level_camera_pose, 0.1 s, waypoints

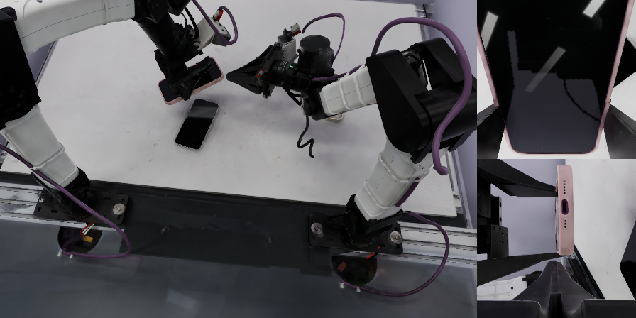R -11 557 459, -87 19 45, 19 98 -5, 0. L -130 580 456, 31 95 5, 42 -9 -90, 75. Camera 699, 0 91 41, 100 0 0
R497639365413519545519598495000 L467645364531595505542491410075

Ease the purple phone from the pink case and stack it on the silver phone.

R493639366412516545517598498000 L468645364531595505542491410034
